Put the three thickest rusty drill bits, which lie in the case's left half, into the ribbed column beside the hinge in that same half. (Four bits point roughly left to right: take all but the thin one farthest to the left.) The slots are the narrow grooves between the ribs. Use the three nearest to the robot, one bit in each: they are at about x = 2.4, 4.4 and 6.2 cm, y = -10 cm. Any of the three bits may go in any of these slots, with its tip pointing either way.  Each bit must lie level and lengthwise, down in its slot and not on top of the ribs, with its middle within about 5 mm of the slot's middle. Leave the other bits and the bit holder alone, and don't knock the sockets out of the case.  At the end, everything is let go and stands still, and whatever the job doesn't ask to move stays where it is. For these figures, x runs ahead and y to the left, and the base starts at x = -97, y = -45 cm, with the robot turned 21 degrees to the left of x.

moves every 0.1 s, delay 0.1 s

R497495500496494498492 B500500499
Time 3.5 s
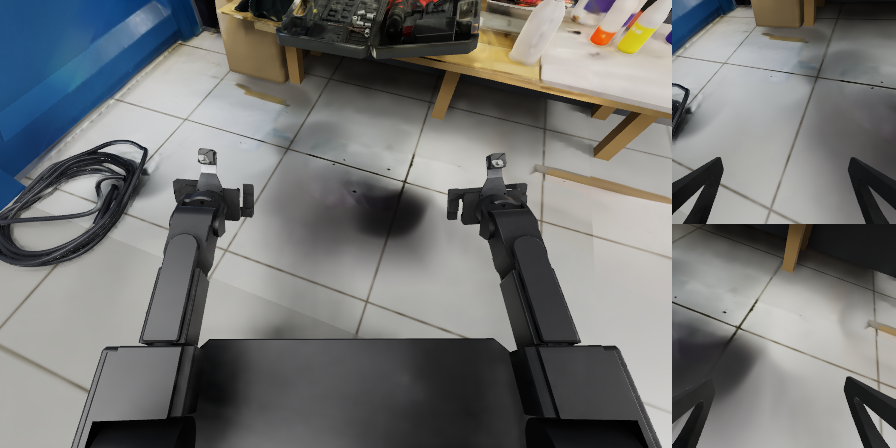C560 R572637349507558581599484503098e582608233 L435633348490553584599515503099e432610230

R491491501491487496492
R493480504492485494487
R490471510494485494492
R485468510495485495487
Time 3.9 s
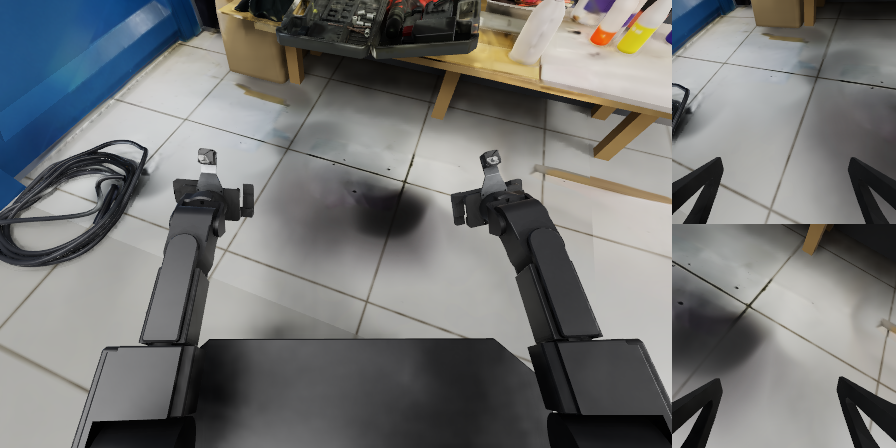C560 R570635348498569572595479522083e588606237 L435633348490553584599515503099e432610230

R484471508494485494492
R484471507493484494488
R483468508493484495492
R483466508493485494487
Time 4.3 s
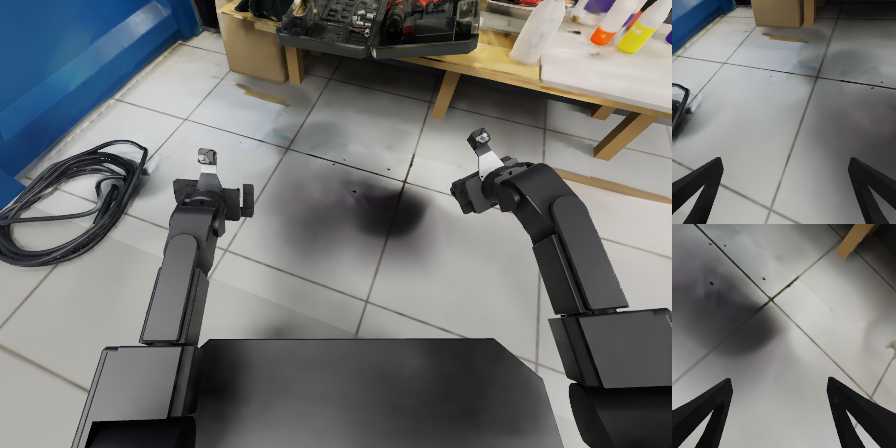C560 R564627349488579560586478546067e594601247 L435633348490553584599515503099e432610230

R482467508493485494492
R481467508493484495488
R483468507493485495492
R485470507493486494488
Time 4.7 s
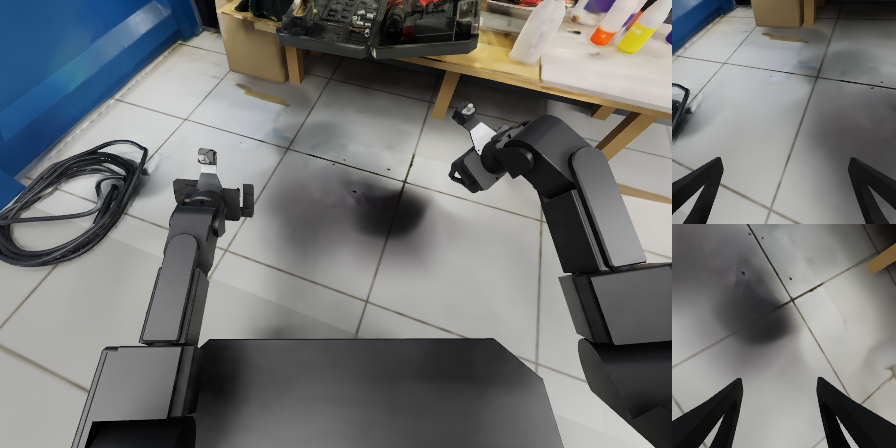C560 R557614350483587546572479566052e598594260 L435633348490553584599515503099e432610230

R485475506491485494492e513470538
R485476506491485494488e515464540
R492476507491485491492
R489479505491485493488
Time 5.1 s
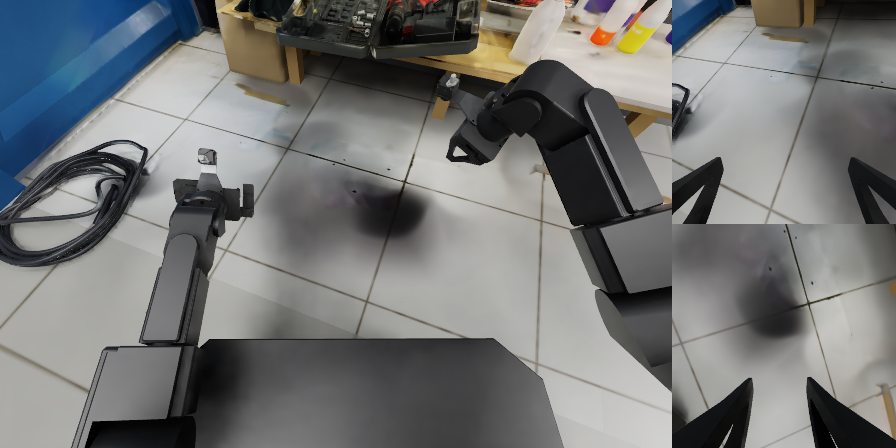C560 R549604350480593529554486583036e602580275 L435633348490553584599515503099e432610230

R491481505491486491492
R496484504490486491487e516433539
R496485505491485491492
R498488505491486490488
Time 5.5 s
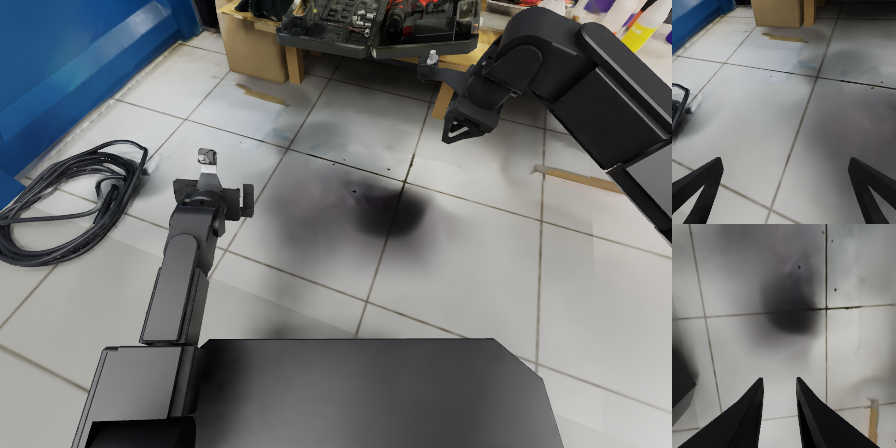C560 R544597351483598513532493594020e606558289 L435633348490553584599515503099e432610230

R496490503490487492492e490444531
R501494504495493494495
R505497505499499496500
R502503500
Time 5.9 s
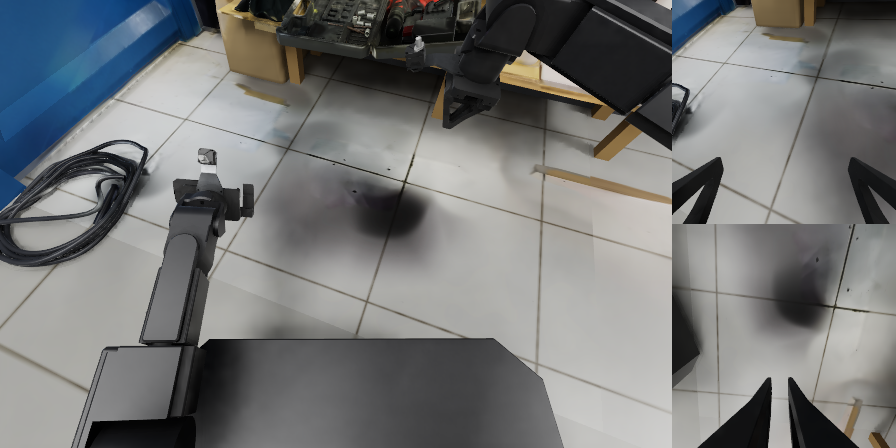C560 R543593352489599503521499598012e605543298 L435633348490553584599515503099e432610230

R500503500
R499502499
R499502499
R499502499
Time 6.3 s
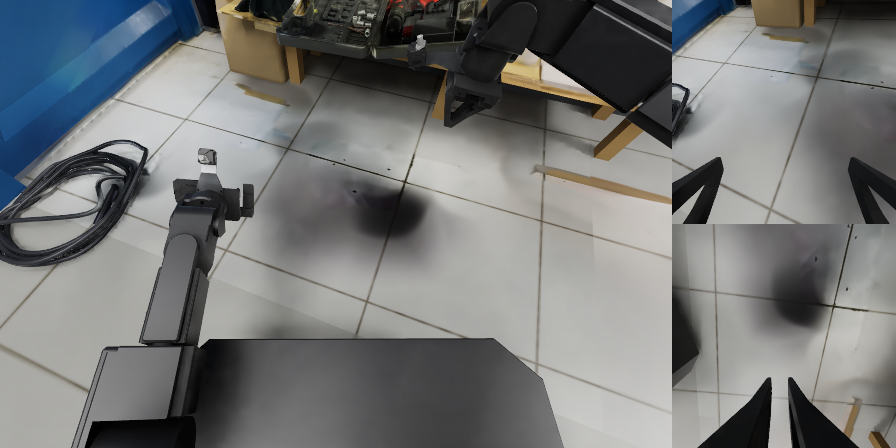C560 R544593352489599503521499598012e604543298 L435633348490553584599515503099e432610231

R500502499
R500502499
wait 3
B505502500
B509503500
B514505500
B517507500
B519508500
B519508500
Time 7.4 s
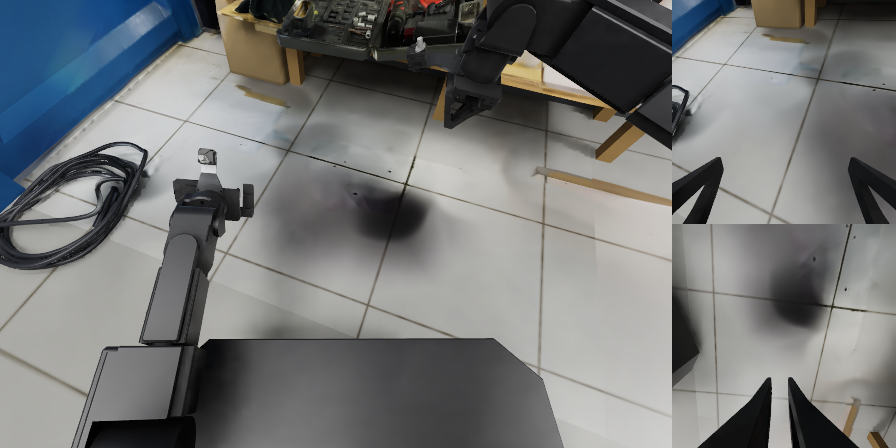C560 R548592354490599503522500598012e608541299 L439631351490553584599515502099e435608233

B519508500
B519508500
B519508500
B519508500
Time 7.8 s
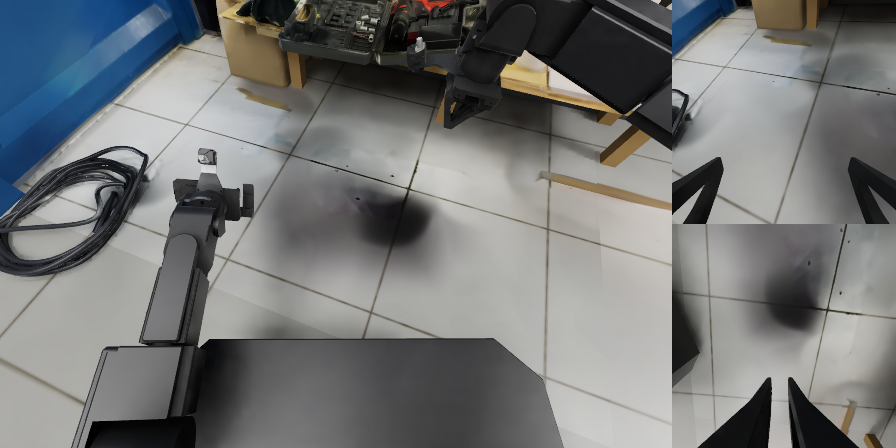C561 R547590351490599503523500597012e607540295 L438630349491553584599515501099e433607231

B519508500
B519508500
B519508500
B519508500
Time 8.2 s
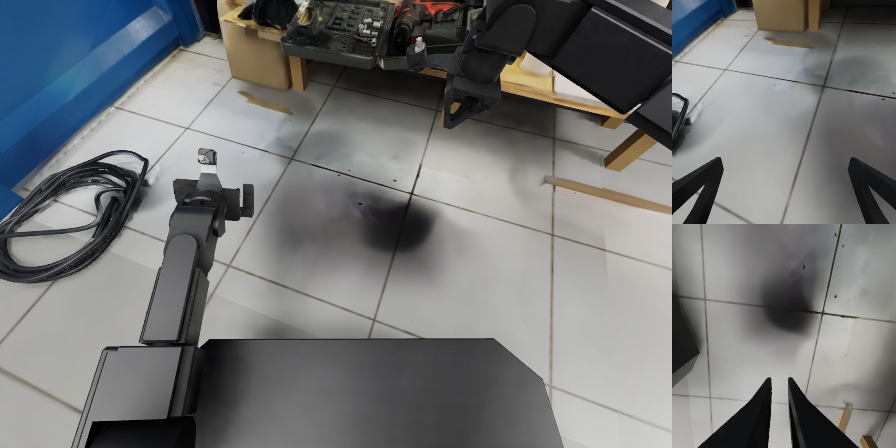C560 R548592354490599503523500597012e607542298 L439632352491553584599515501099e434609234

B518508500
B518508500
B518508500
B519508500
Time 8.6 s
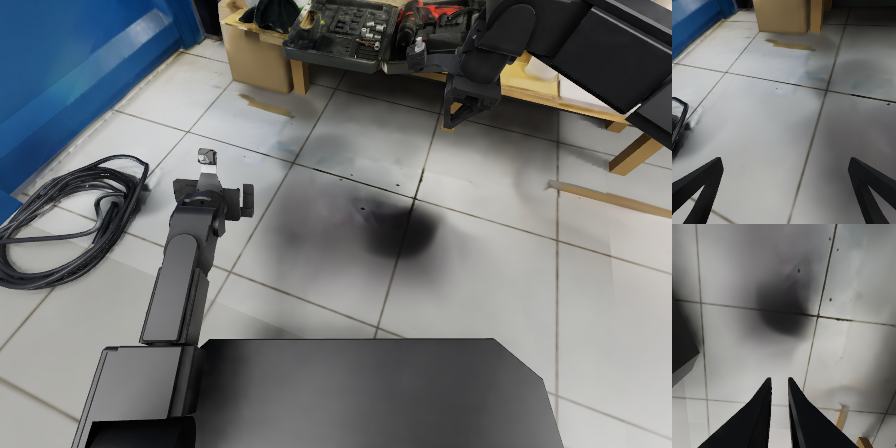C560 R552595352489599503522500598012e612545297 L443635349490553584599515502099e439612231

B519508500
B519508500
B519508500
B519508500
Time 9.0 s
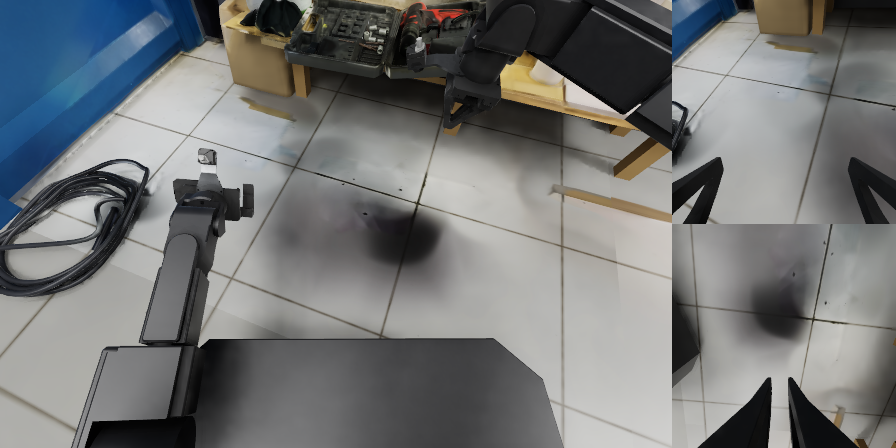C560 R548589353490599503524500597012e607539297 L439629352492553584599515500099e432606235

B519507500
B519507500
B518508500
B518508500
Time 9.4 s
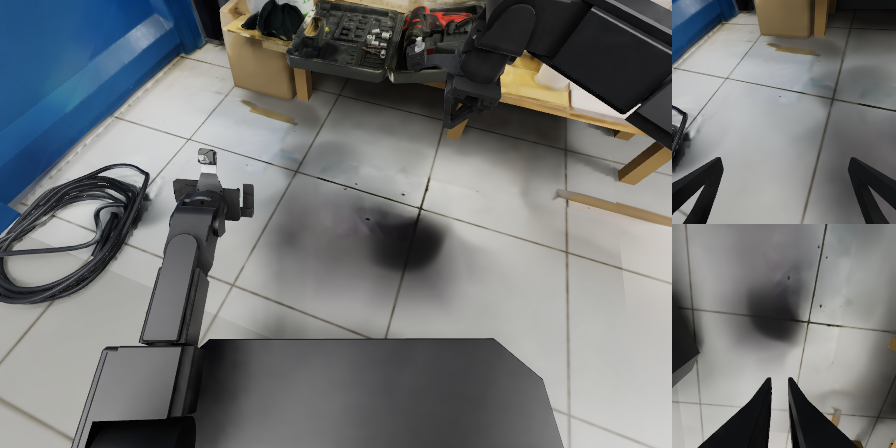C560 R549590358490599503523500597012e608540302 L440630357492553584599515501099e434606239

B518508500
B519508500
B519508500
B519508500
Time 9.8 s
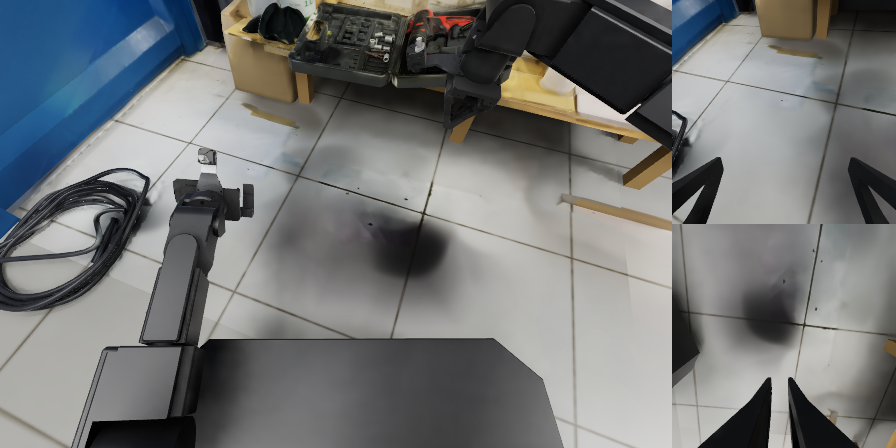C560 R543590353490599503523500597012e602540297 L434630351491553584599515501099e428607233

B519508500
B519508500
B519508500
B519508500
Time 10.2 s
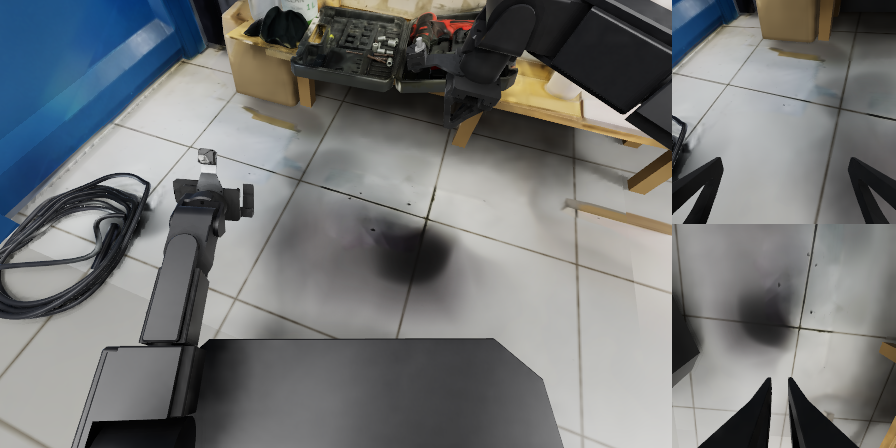C560 R548591355490599503523500597012e607541299 L438630353492553584599515501099e433607235

B519508500
B518508500
B518508500
B518508500
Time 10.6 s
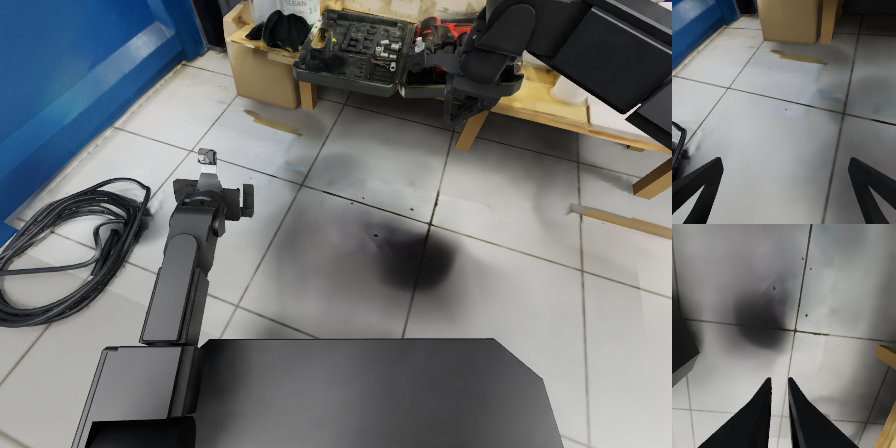C560 R547594350490599503523500597012e607543294 L438633348492553584599515501099e433610230

B519508500
B519508500
B519508500
B519508500
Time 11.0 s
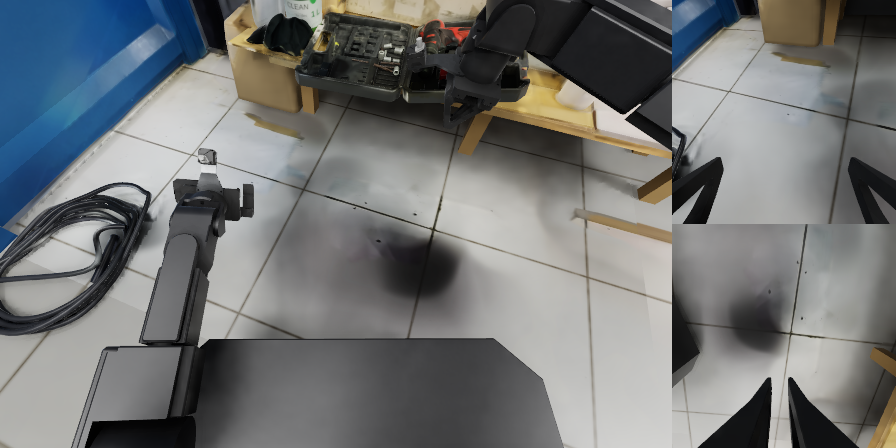C560 R549592355489599503522500598012e610542300 L440632352490553584599515502099e436609234

B519508500
B519508500
B519508500
B519508500
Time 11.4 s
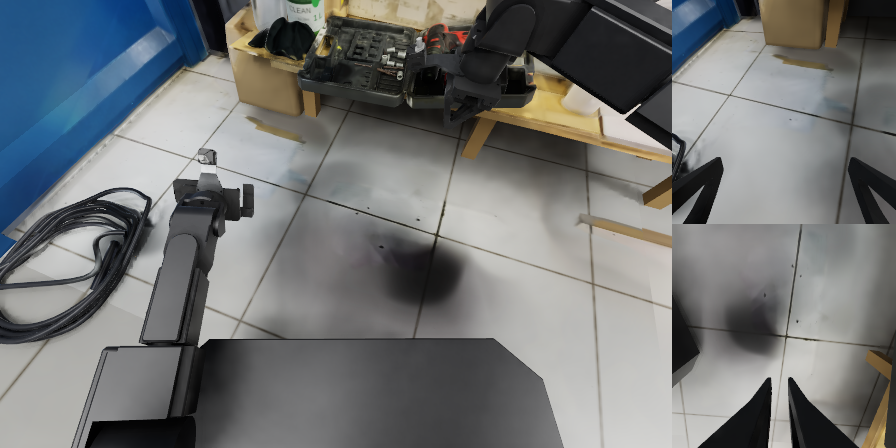C560 R548590356490599503523500597012e608540301 L439630354491553584599515501099e434607236

B518508500
B518508500
B518508500
B519508500
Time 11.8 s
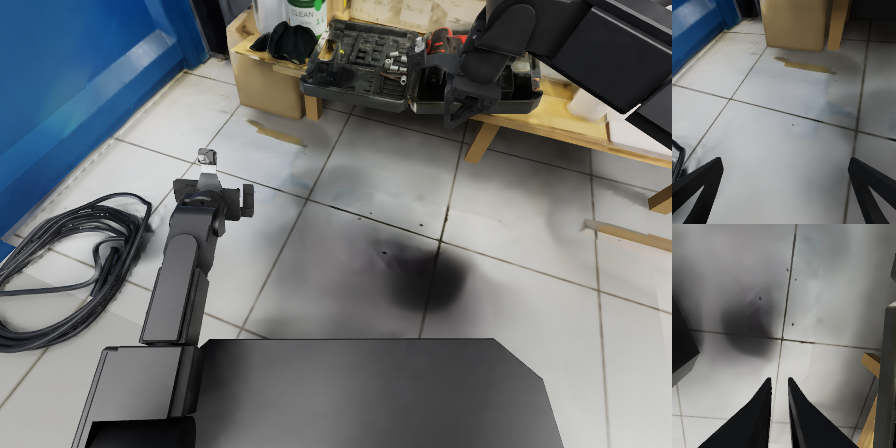C560 R549589351490599503524500597012e608539295 L440628351492553584599515500099e433605233

B519507500
B519507500
B519508500
B519508500
